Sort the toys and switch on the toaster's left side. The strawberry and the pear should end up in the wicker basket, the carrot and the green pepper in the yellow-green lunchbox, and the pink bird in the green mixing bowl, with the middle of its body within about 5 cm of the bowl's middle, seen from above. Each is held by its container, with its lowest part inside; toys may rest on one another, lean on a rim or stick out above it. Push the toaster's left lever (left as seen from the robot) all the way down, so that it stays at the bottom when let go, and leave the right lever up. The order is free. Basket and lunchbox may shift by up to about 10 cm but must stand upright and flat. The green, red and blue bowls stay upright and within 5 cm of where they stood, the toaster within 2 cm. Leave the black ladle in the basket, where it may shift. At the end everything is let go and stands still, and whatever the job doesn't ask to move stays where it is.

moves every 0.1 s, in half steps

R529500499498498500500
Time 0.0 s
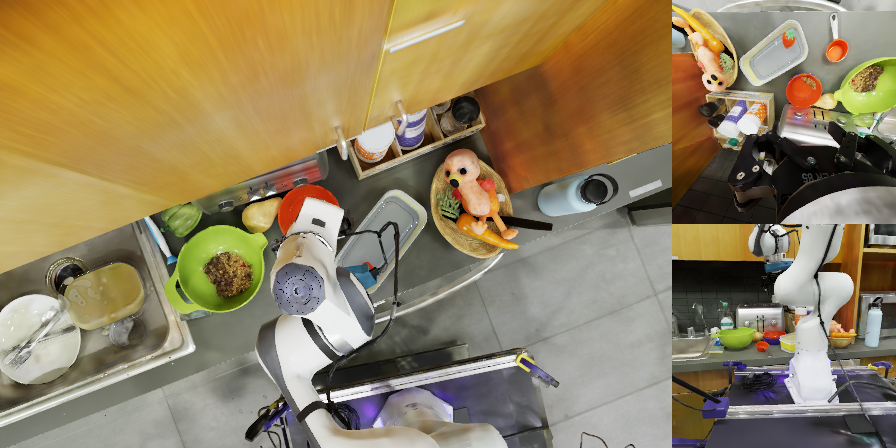C588 R491792261502595531409514462087e543699139

R557500498496498499500
R586500497
R605498492496498499500
R612496485
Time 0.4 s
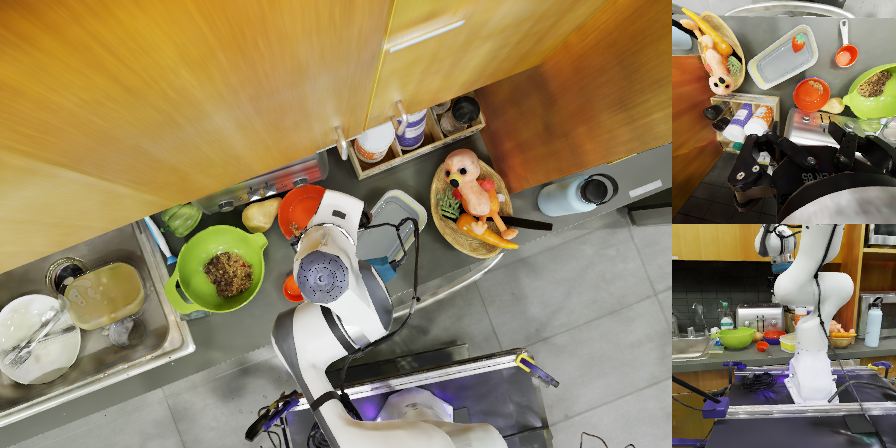C588 R501794263502596528409514460087e545699139

R587490481
R585490477500500498473
R587490477498498498473
R599494479498498498473
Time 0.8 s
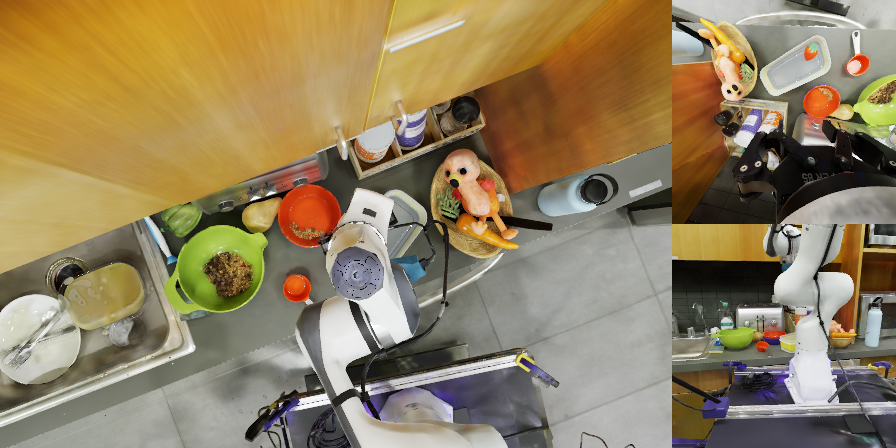C588 R512794263503596527410514459065e547699136

R582494482500498500489
R586498485500498498500
R588504487500498498500
R599508491498498498500
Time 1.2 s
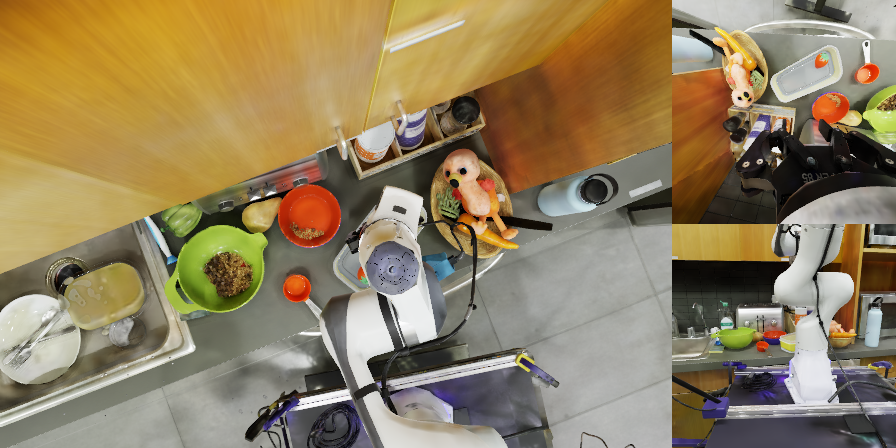C588 R524796263502597525410513458060e548700135

R583504490
R584510497
R583516502501498496500
R590524508
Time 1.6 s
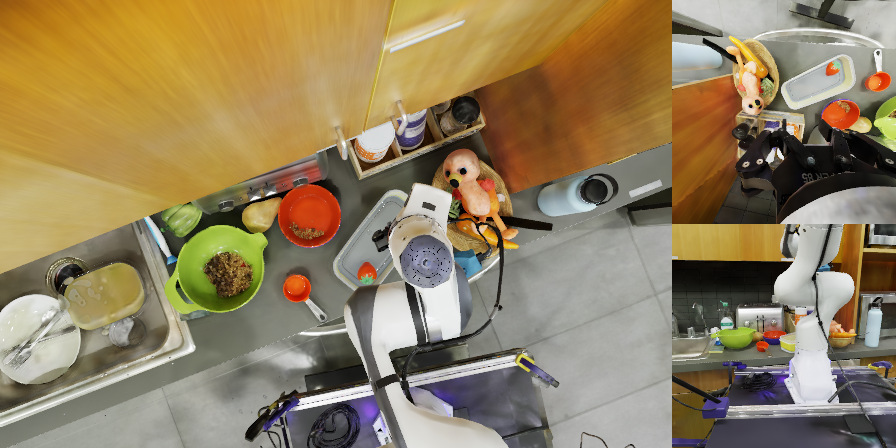C588 R535798263502597523410512458060e549700135

R574520509
R572528517501496496500
R573536523499496496500
R582546531497496495500
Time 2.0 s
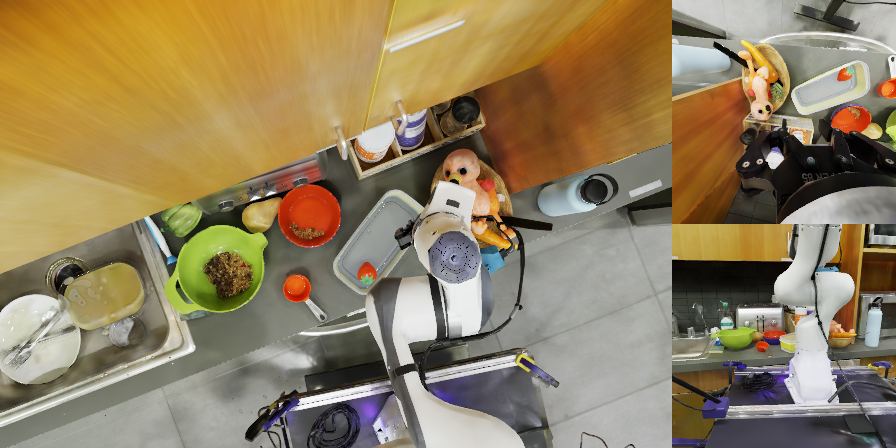C588 R545802265503597522411512457060e550699137

R568540526
R570542531
R573540537
R579544545499498496500
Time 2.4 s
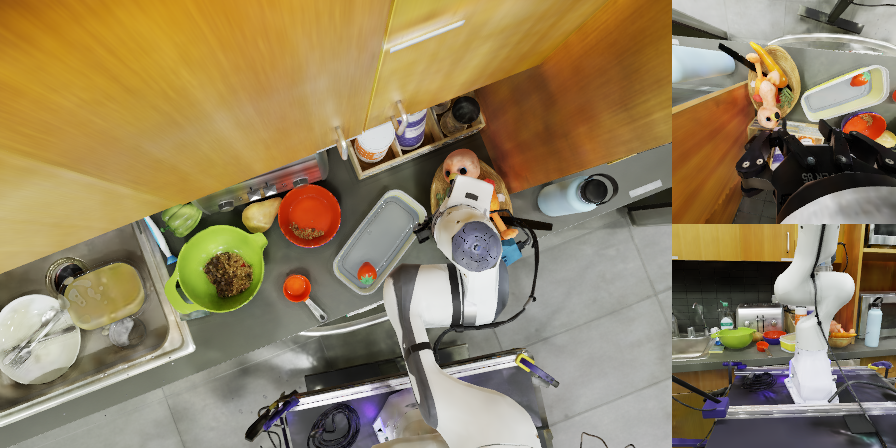C588 R554809267502598521411512456060e550698145

R568532538
R568536540497498495500
R562534539
R560532539
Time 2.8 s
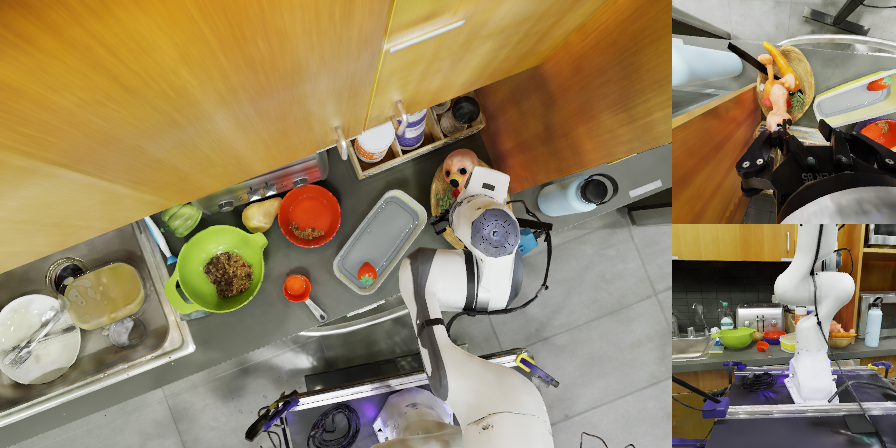C588 R563815271504598520411512455060e550698153

R557530536499498496500
R547524533
R536520529
R528518525
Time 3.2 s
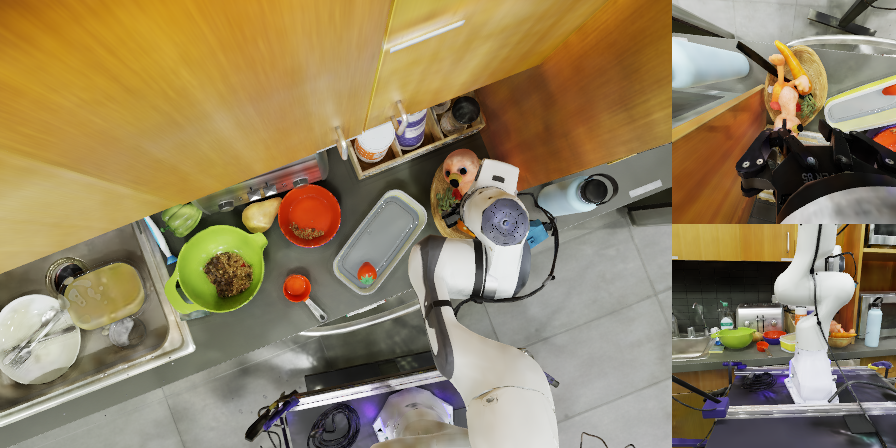C588 R569819274505598519412513454060e551698160

R525514521500498500500
R523512518
R521512518
R521510520
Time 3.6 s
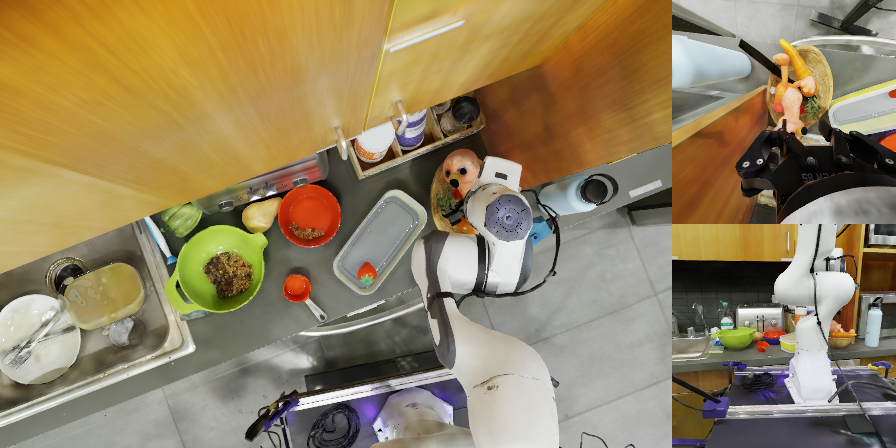C588 R571822275505598518413513453060e551698163

R519512520500500502500
R517508517
R514502515
R512498514
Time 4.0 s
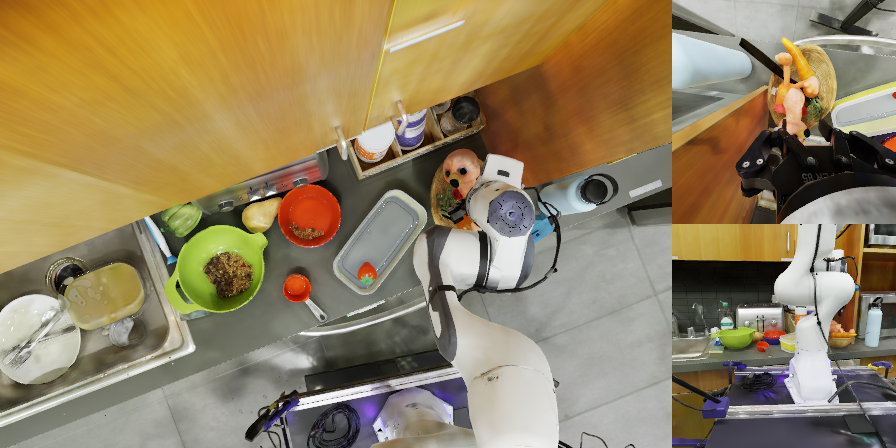C588 R572823276505598517413513453060e551698165

R510496512
R508496512
R508496510
R508498510
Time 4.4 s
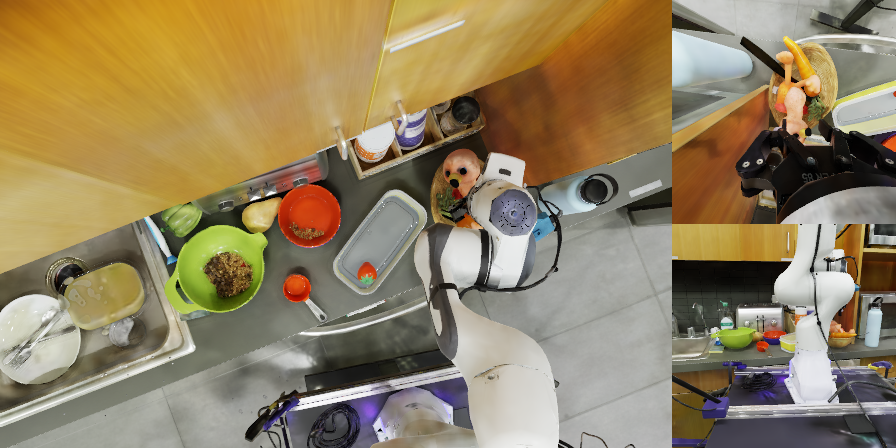C588 R573823277505598518413513453060e551699166

R505500505
R504500503
hold
hold
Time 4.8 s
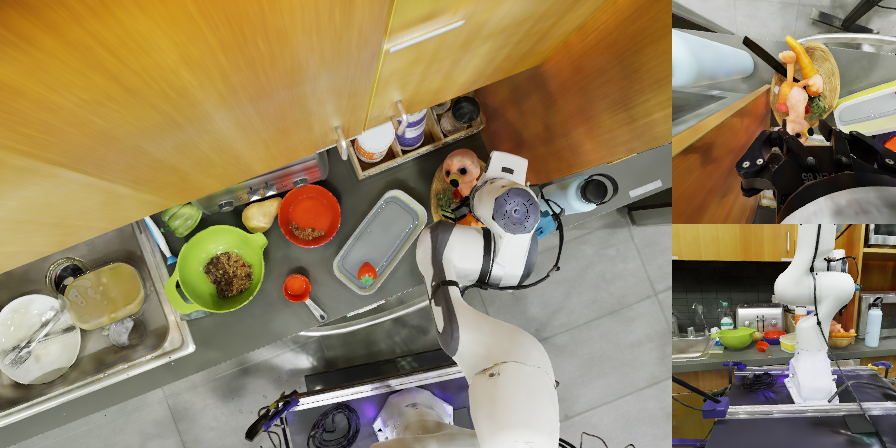C588 R573823277505598518412513453060e551699167

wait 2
R502522500500492500500
R508542503500484500500
R509562506500486498500
R509572506500492498500
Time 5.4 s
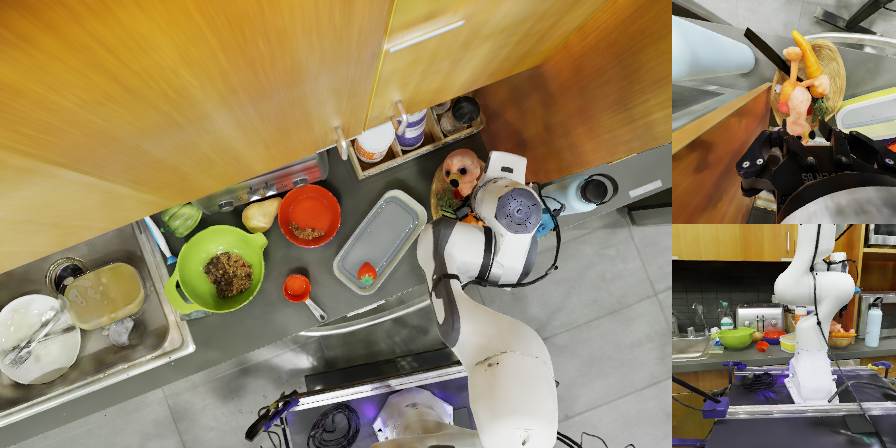C588 R574827278503598519415513448060e550699170

R506558503
R500552500
R498542502
R497534504
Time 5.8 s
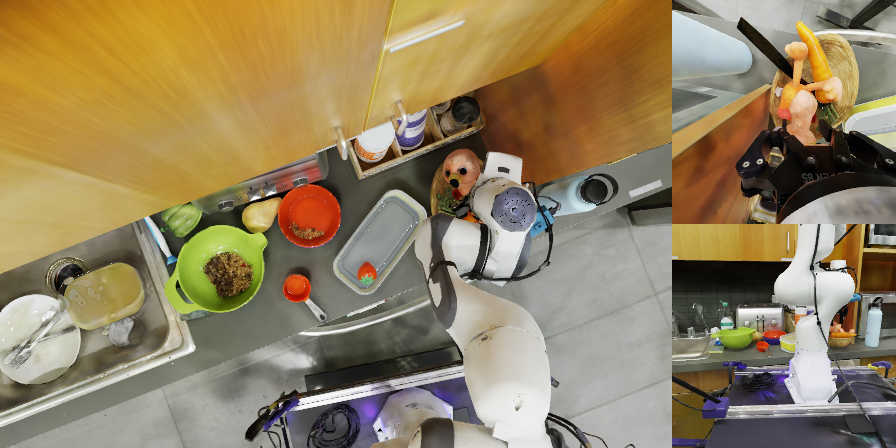C588 R576835279504598518416513448060e550701178

R496526501
R493522503
R493520503
R493518505
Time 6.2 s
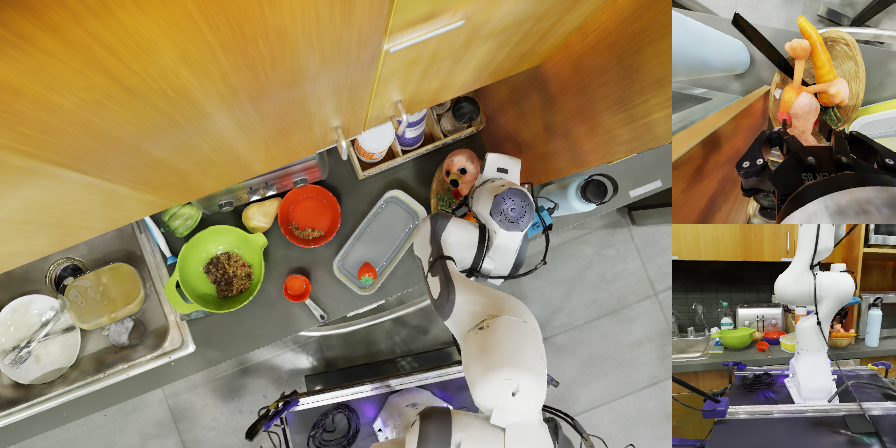C588 R576839279504598518416513448060e550702181

R493520505
R493520505
R493518505
R495512505
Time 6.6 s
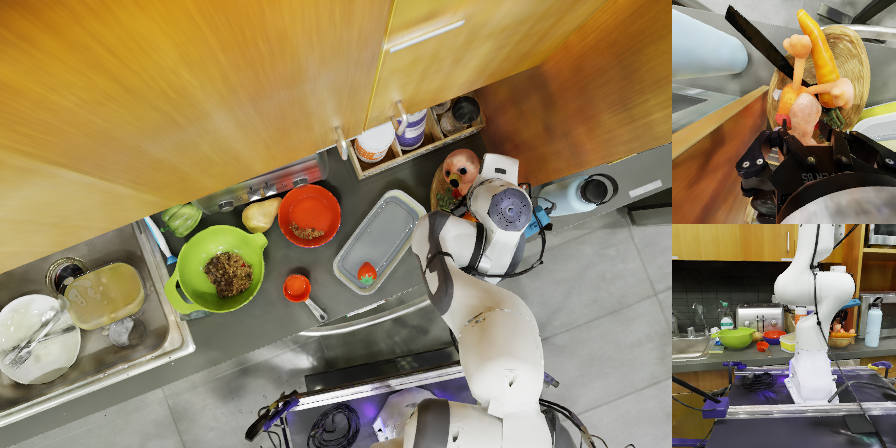C588 R576842280504598518416513448060e549703183

R495506505
R495502503
R495500503
R493500503
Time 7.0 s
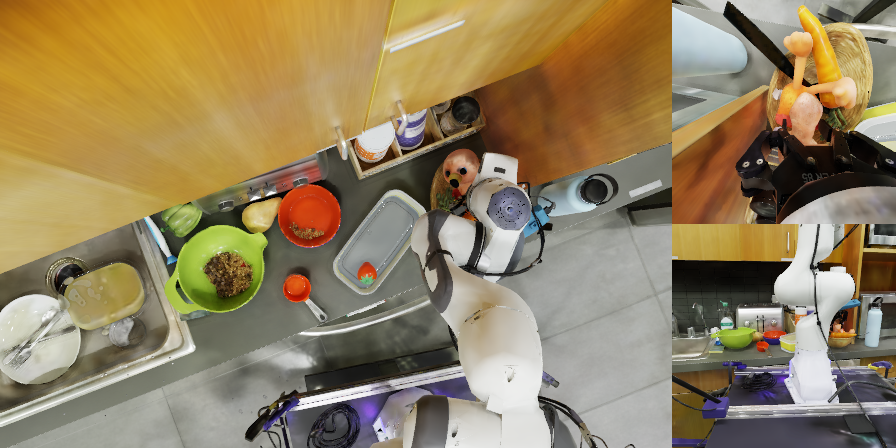C588 R576842280504598518416513448060e549703184

R496500501
R498500502500498500460
R500500500500500500460
R500500500500500500460
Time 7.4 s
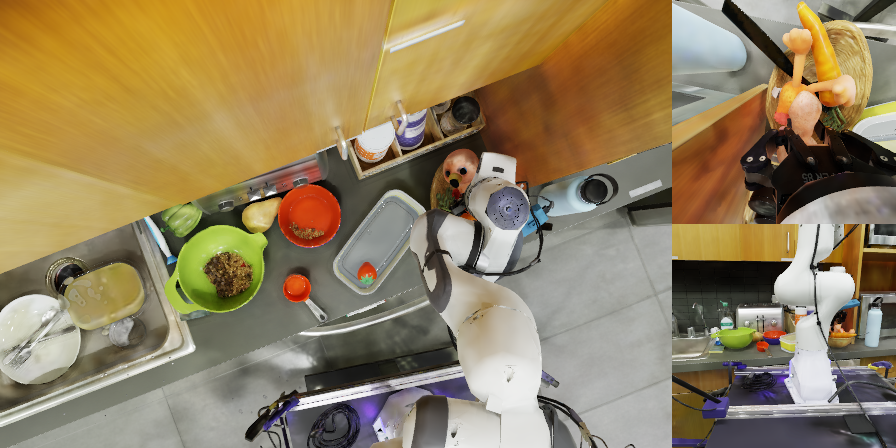C588 R575842280504598519416513447038e549703184

R500500498500500500460
R500500498500500500469
R500500498500500500468
R500500498500500500468
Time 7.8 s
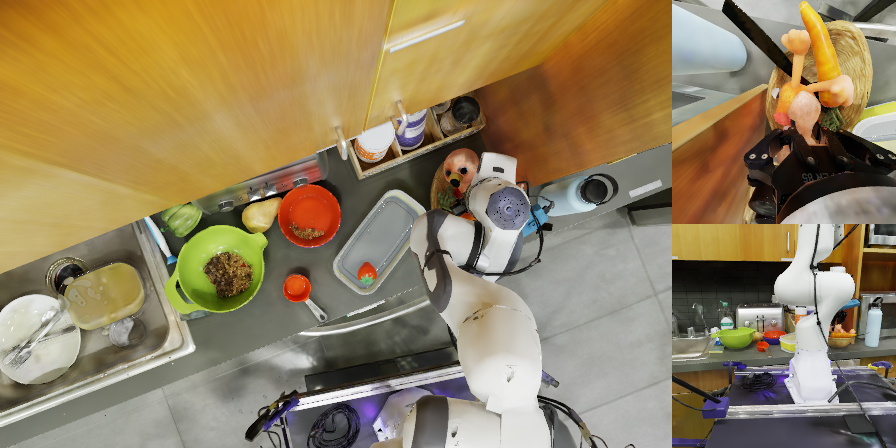C588 R575842280504598519416513447032e549703184

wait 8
R500470500
R500440500
R478406486498502502490
R455376470497504504490
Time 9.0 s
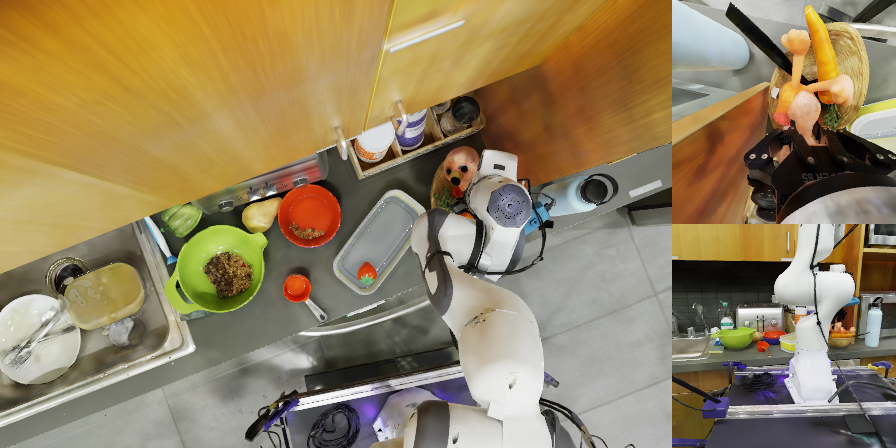C588 R574838281504598518416513447032e549702181

R431384453497506504490
R413404440499506504490
R405434430499506504490
R426462436
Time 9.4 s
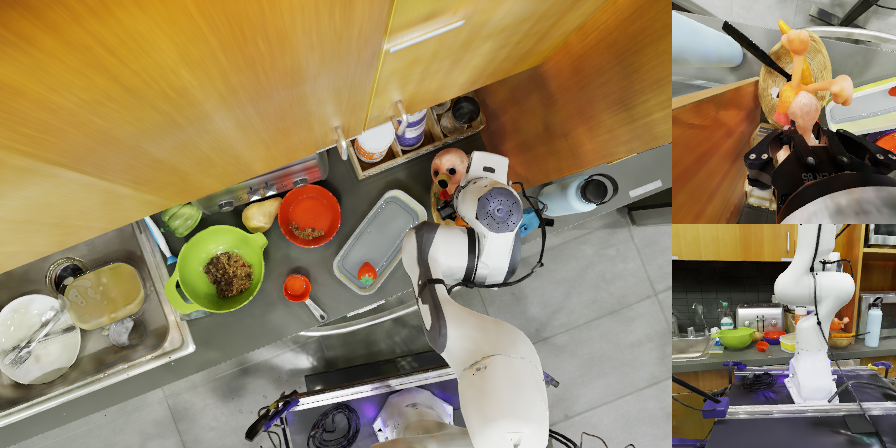C588 R564825277502598518415511449032e549699167

R428476435
R428478435498504500490
R417476430
R431476441498504500490
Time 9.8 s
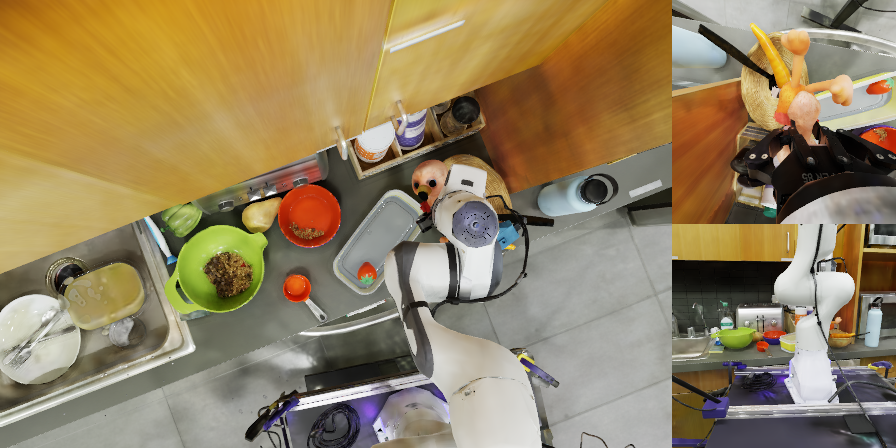C588 R554825271501599517414509449032e548698161

R430474439500506500490
R430474437500506500490
R423474431500506500490
R437476440
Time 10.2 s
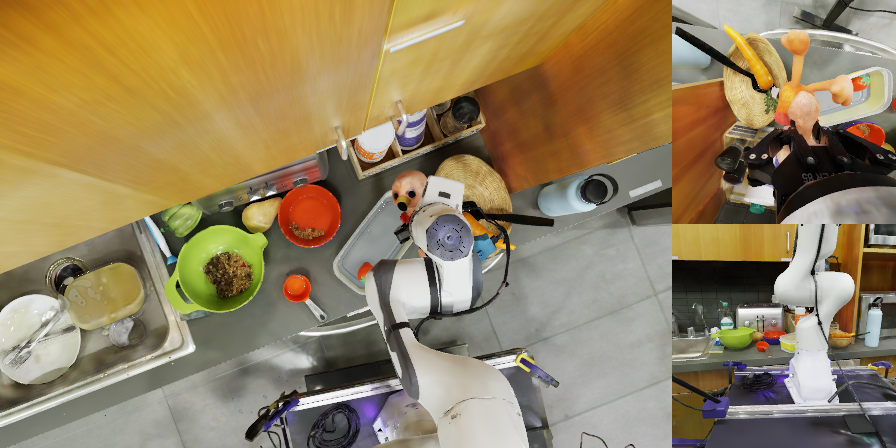C588 R543823265500599516413508451032e548697154

R435474440
R432474439500506500490
R422476435500506500490
R436478446500506500490
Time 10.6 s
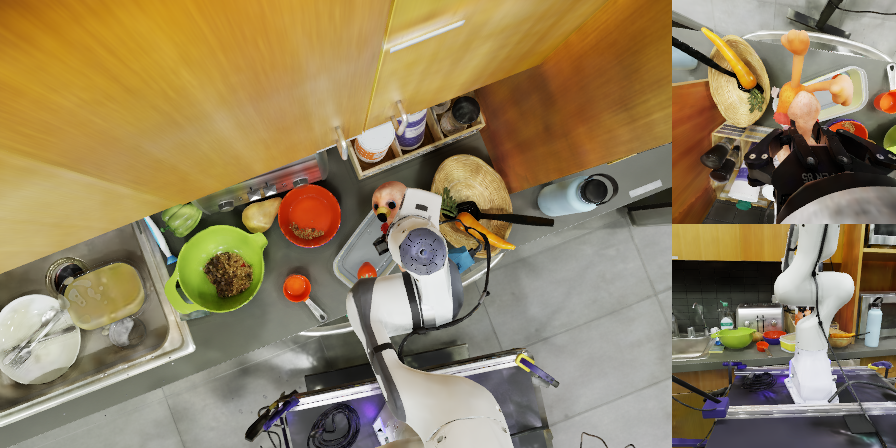C588 R533822259500599515413508451032e547698149

R432478445500506500490
R428478447500508502490
R417478443500508502490
R431480451501506504490
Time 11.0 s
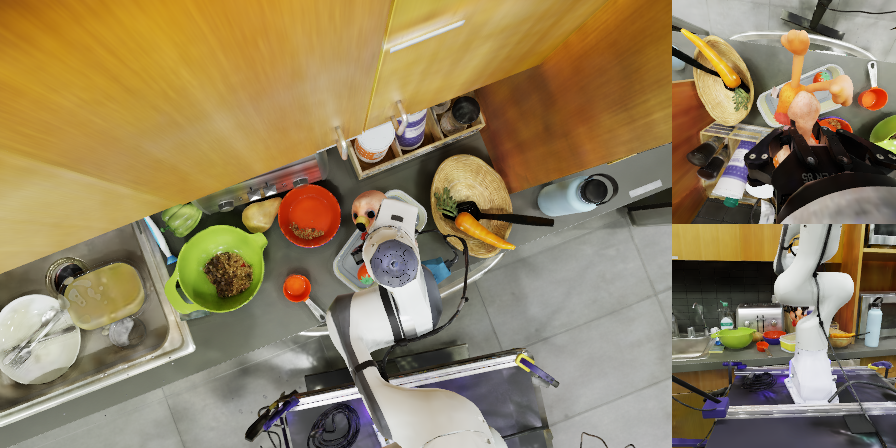C588 R522821255501599515412508452032e547698146

R429480451501506504490
R427482451499508504490
R418482449499508504490
R433482454500508502490
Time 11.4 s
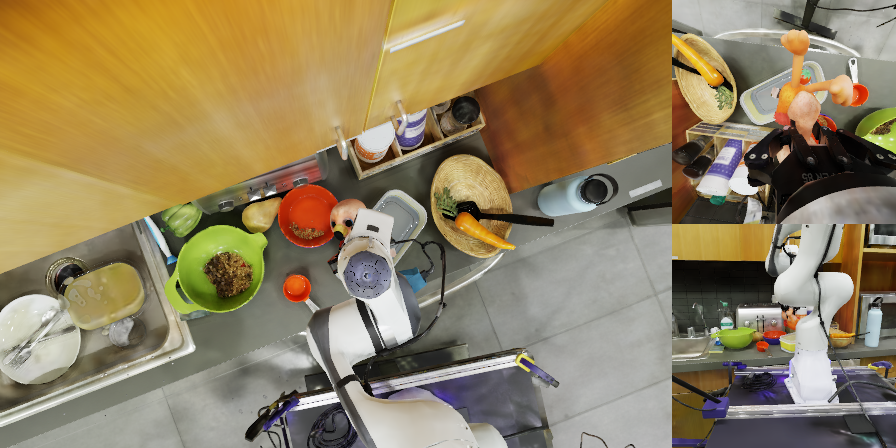C588 R511821250499599515412506454032e546698144

R430482457500506502490
R428480459500508502490
R416480459500508502490
R433480468500508502490
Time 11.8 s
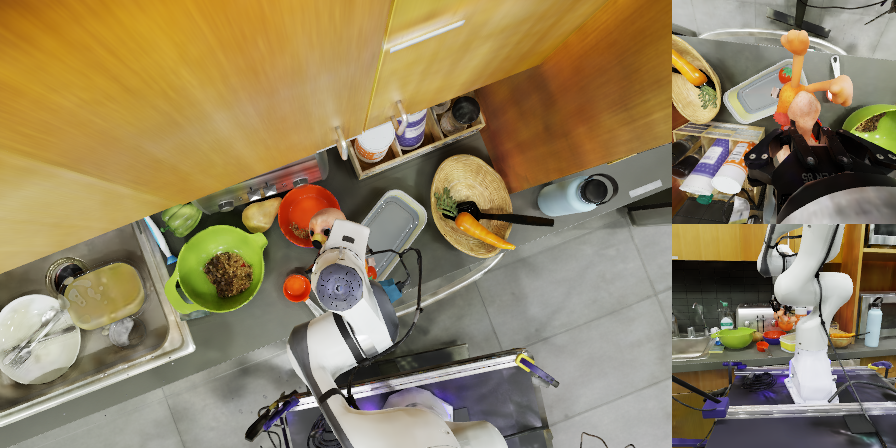C588 R500821246499599515411506455032e545698143

R426480471500508502490
R423480476498508502490
R409482476497508504490
R424486481498506502490
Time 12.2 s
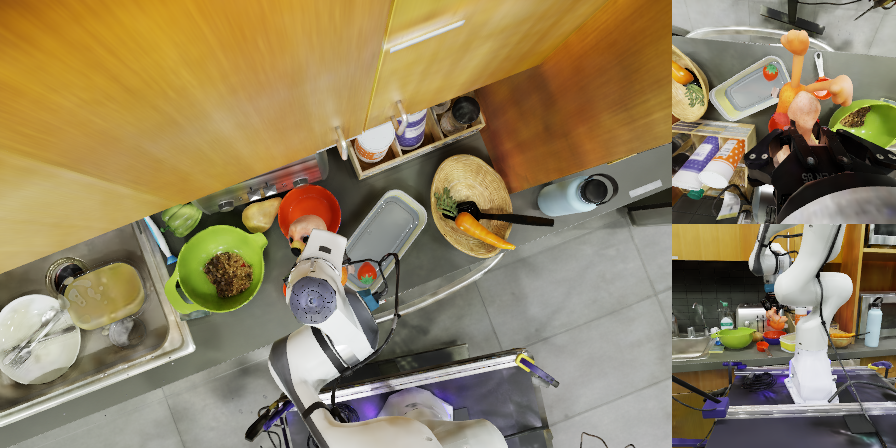C588 R489819242498599516410505456032e544698143

R418492483496506501490
R413498487494508501490
R401500487493508503490
R419500490493508503490
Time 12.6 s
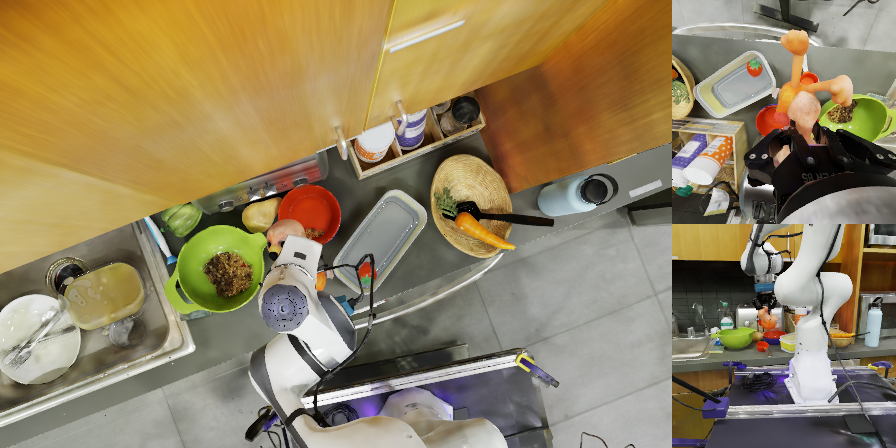C588 R478819240497599516410504457032e541698146

R414500491494508501490
R410500490494508501490
R400498490496508501490
R418498492496506499490
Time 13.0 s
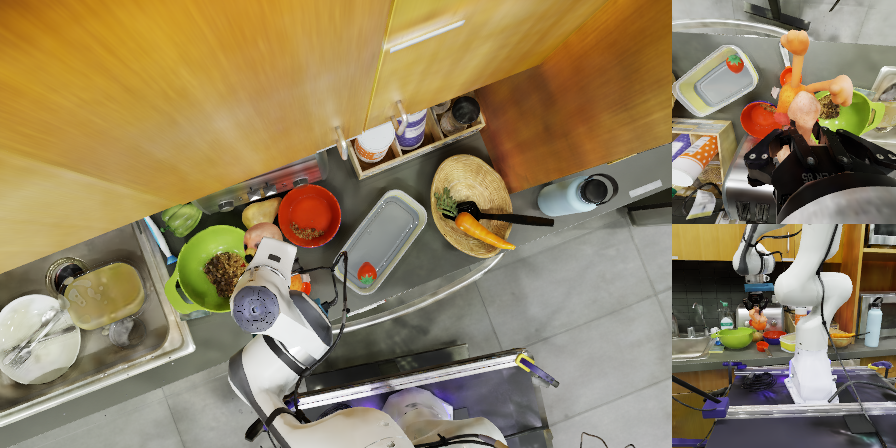C588 R466819238495599515409502459032e538698151

R418502494496506499490
R418504496496506497490
R407506496498506498490
R423504497498504498490
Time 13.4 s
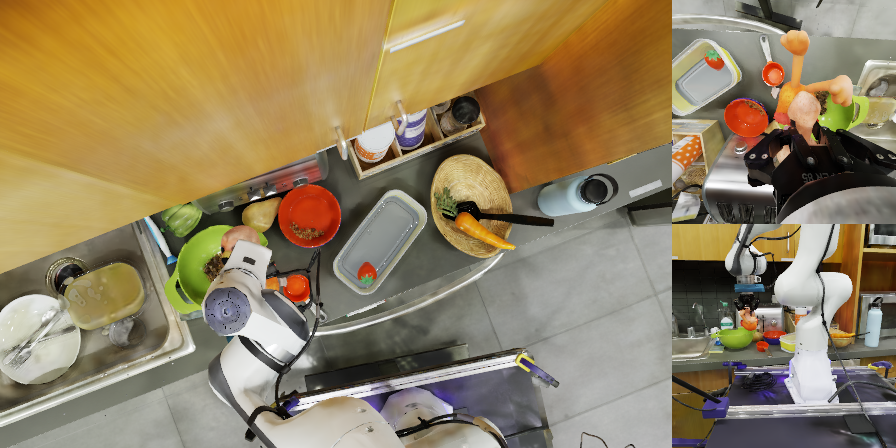C588 R455820237494599514408500460032e534698158

R423516497498506498490
R423526499498506498490
R415536497498508498490
R429530500498506498490
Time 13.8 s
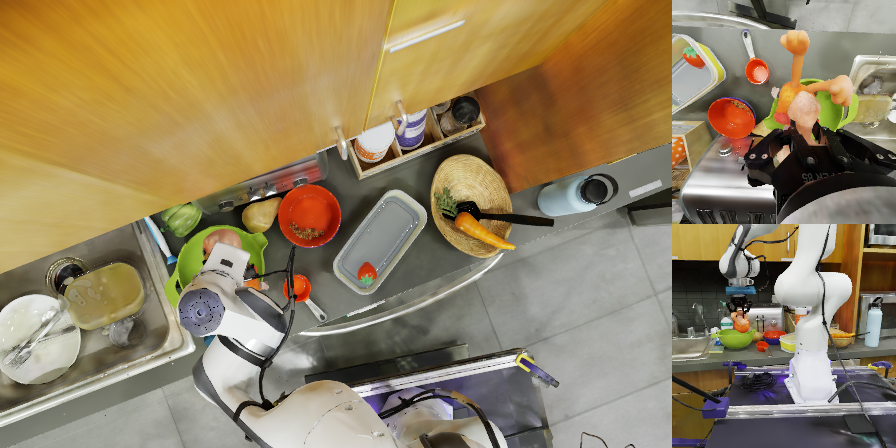C588 R445824235495599512408500462032e530700165

R443546502500506500490
R462556508
R474562508502506500490
R479558504
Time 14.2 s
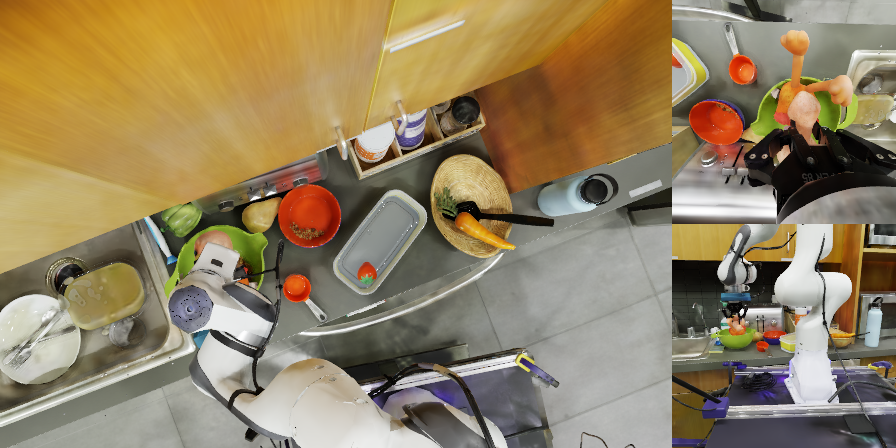C588 R440832235494599511407499463032e526702173

R483544505
R486534508
R488526508
R488522508
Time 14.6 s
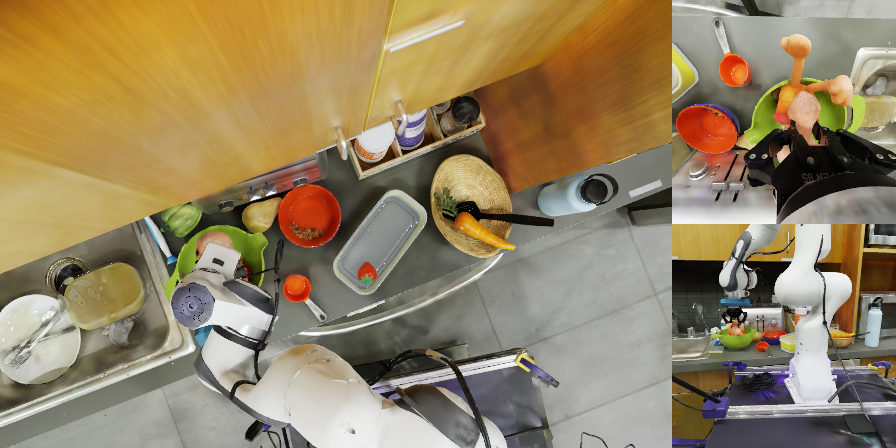C588 R439838235494599511407498463032e524704178

R491520506
R491520506
R493520507
R493522507
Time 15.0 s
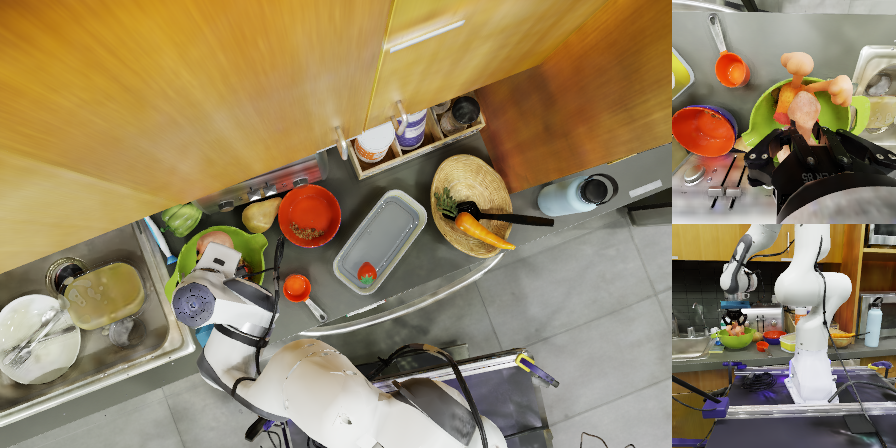C588 R439841235494599511407498464032e523705180

R493516505
R491510505
R491506505
R493502505
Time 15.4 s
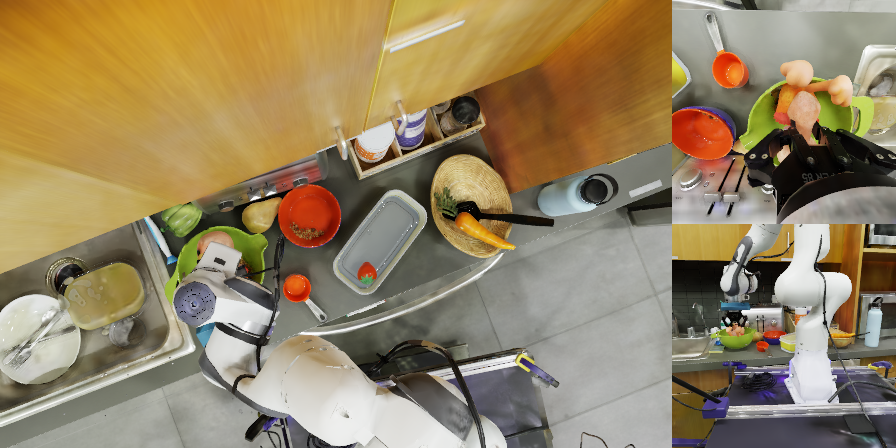C588 R439842235494599510407498464032e522706181

R493500505
R493500505504504499524
R493500503502504498524
R496502501502502500524
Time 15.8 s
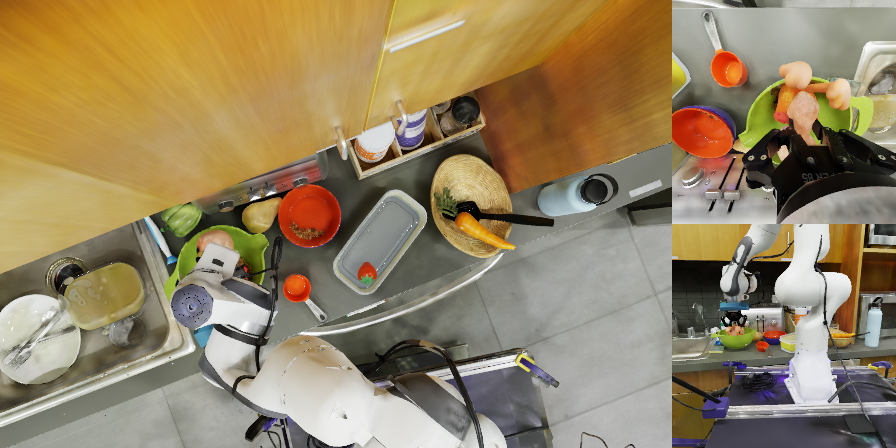C588 R438842235494599512406499465045e521706181

R498502502500500500518
hold
hold
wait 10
R504474499498498500500
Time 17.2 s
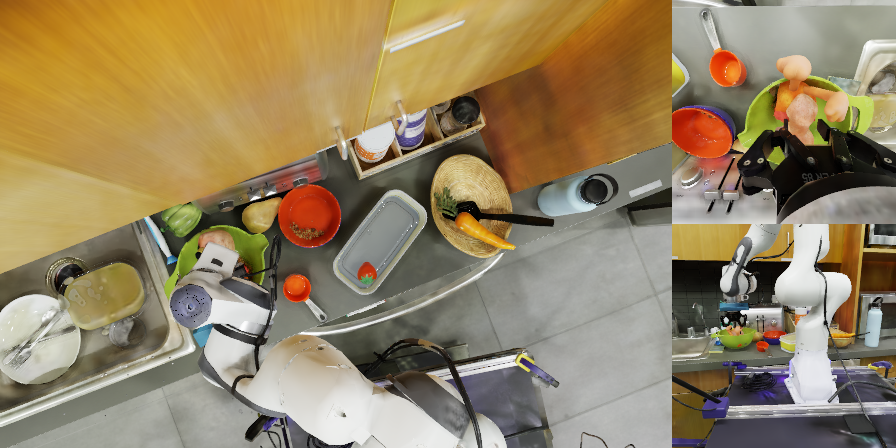C588 R438843236494599512406499465056e521706182

R507450497494498501500
R537444496487496502500
R569442498484494501500
R596448499484494499500
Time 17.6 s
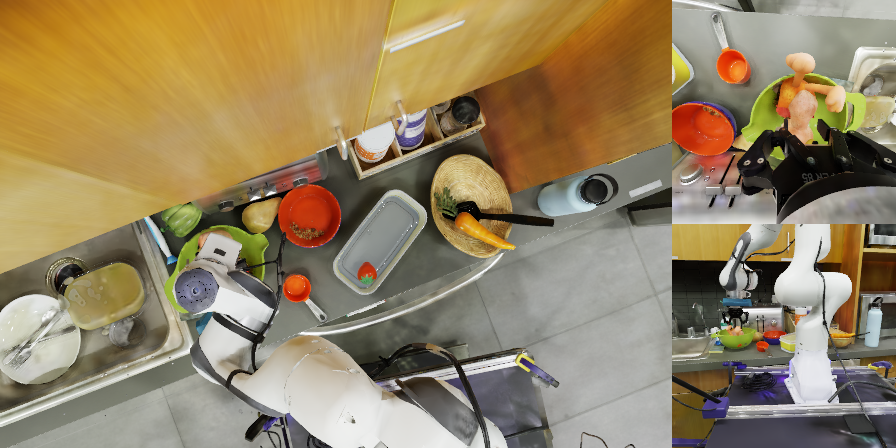C588 R440838237492600505408494462056e524705180

R612464496486496500500
R620478489488496498500
R622486485490498498500
R593488480492498497500
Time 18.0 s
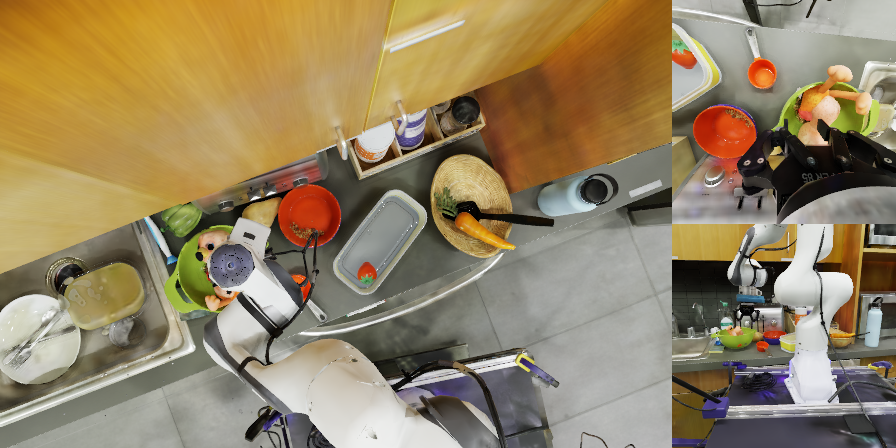C588 R454836240491600497409491460056e529702175

R593490482492498499505
R595490482490498500505
R608492487488498500505
R590490487492500499500
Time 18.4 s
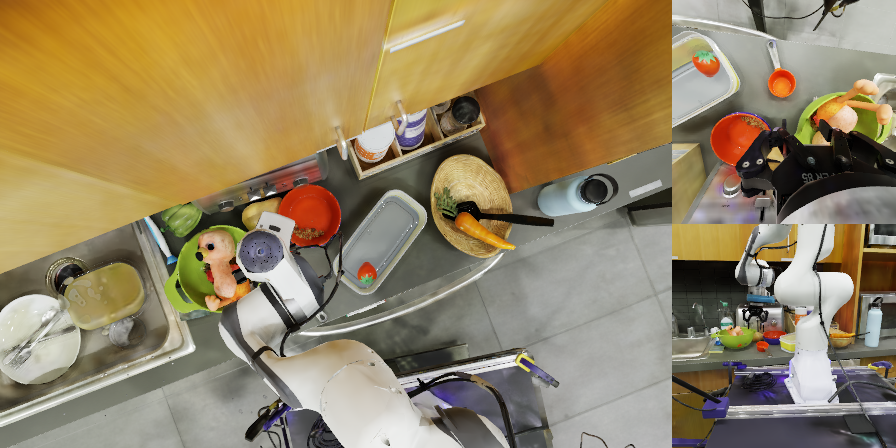C588 R466837240491599492410489458061e531701173

R592488488492500501500
R590488483489498502500
R600490483487496502500
R582488484490498500500
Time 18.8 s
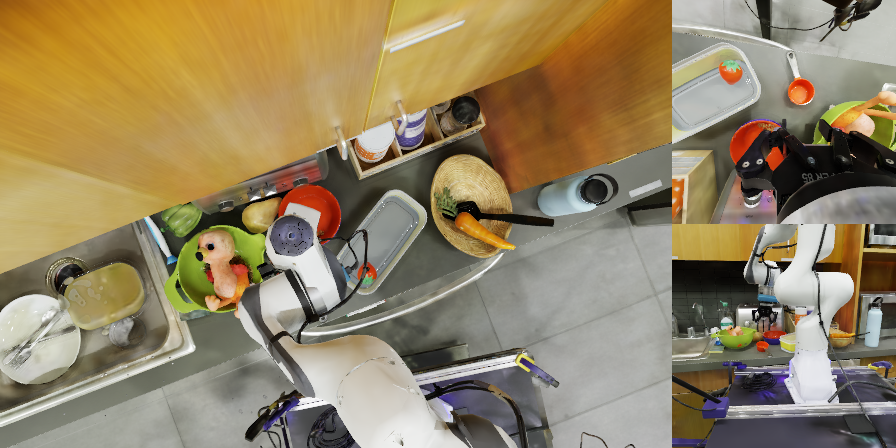C588 R478838242491599486411486457061e534700172

R584488484489498502500
R584488482487498502500
R597490483485498503500
R576488483489500502500
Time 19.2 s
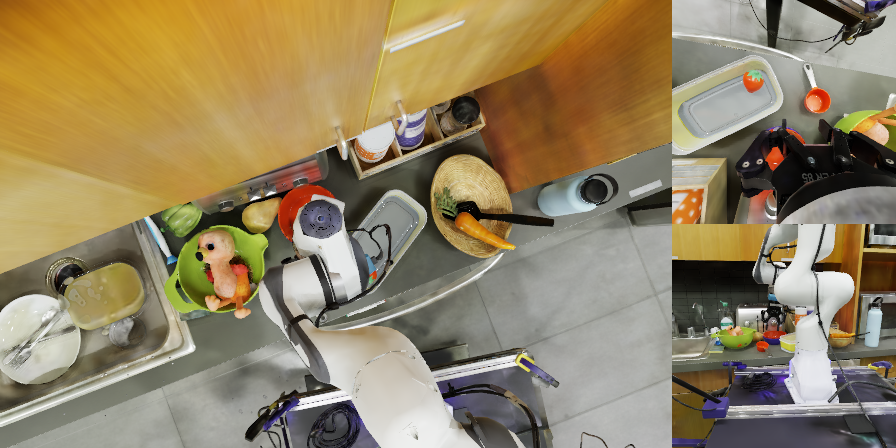C588 R490839243492598480412483455061e536700172

R578488483491500503500
R578490481491500503500
R589490481491498503500
R573490480493500503500
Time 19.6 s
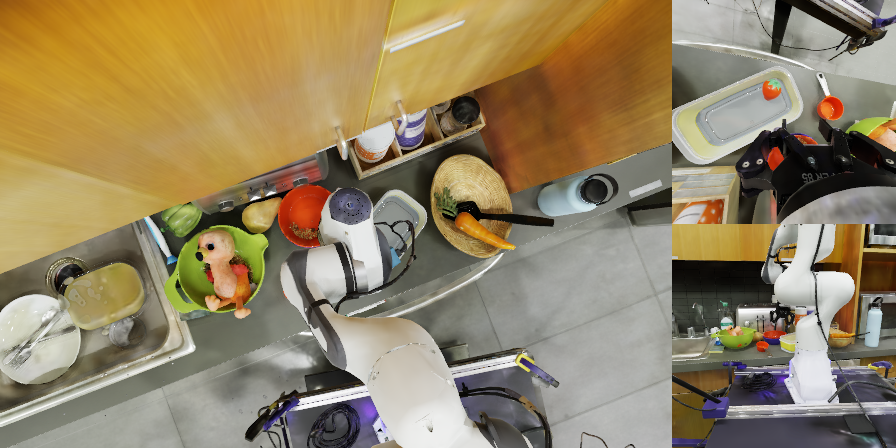C588 R501839244491596475413480455061e538700173

R572490482494498501500
R565490479492498501500
R561490478492498501500
R558492482492498499500
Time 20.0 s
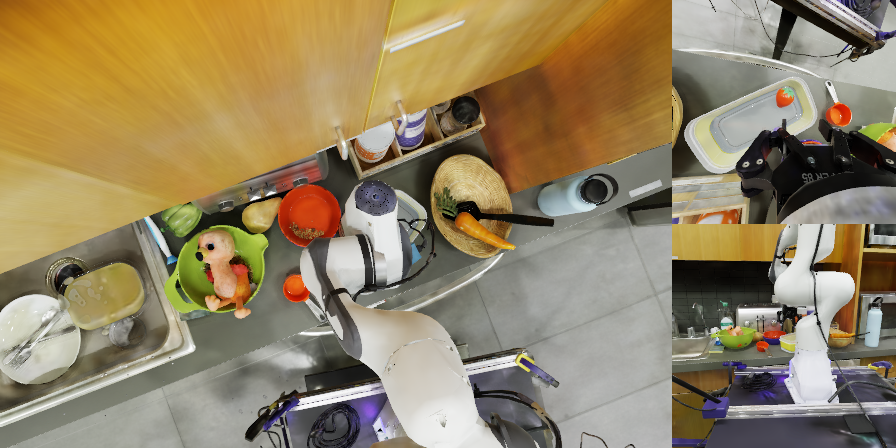C588 R509840244489595472413477456061e540700174

R551492485494498499500
R541492485494496499500
R531492485
R525496484494496499500
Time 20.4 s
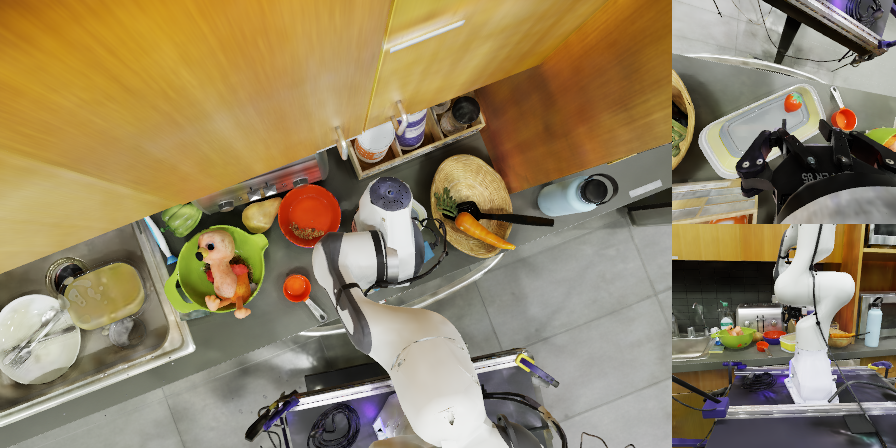C588 R515840244489595470414476455061e541700174

R523498486492496499500
R523502486490496500500
R522506488490496500500
R520506491490498500500
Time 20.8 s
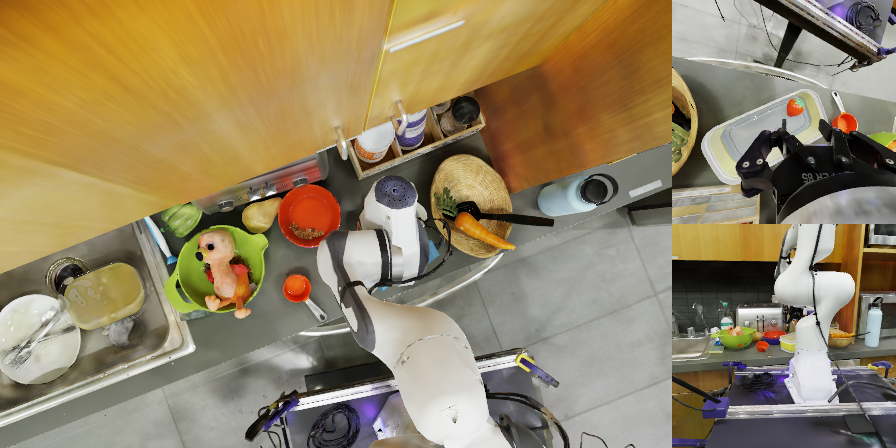C588 R517840242490594467415475454061e541700175

R513504494492498499500
R509502495494498499500
R505498497
R505496495
